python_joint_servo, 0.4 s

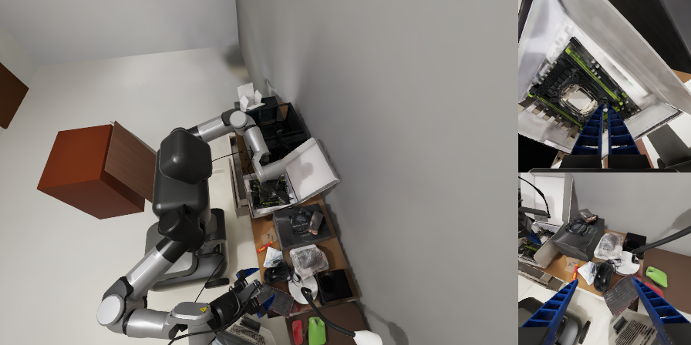R joints 62 -49 -69 -128 57 -57 44, 245 -422 200, 75 30 -59, 37 -93 0, 102. L joints -109 34 -92 -88 -74 -74 -122, 357 -12 68, 0 0 -100, -67 -74 0, 7. Camera 219 -460 1120, 10 50 -86, 98 -20 0
right.servo_j([1.075, -0.859, -1.205, -2.243, 0.995, -0.993, 0.770])
right.gripper.move(0.102)
left.servo_j([-1.910, 0.587, -1.606, -1.529, -1.296, -1.289, -2.137])
left.gripper.move(0.007)

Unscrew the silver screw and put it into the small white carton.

left.servo_j([-1.940, 0.619, -1.597, -1.546, -1.266, -1.312, -2.130])
left.gripper.move(0.000)
